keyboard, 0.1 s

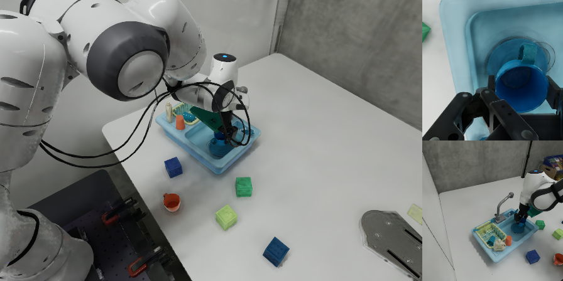R 41 706 648, 0 100 -1, -65 1 76, 59. Camera 828, 0 75 67, 100 0 0

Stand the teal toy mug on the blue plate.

> f4 q1 x40
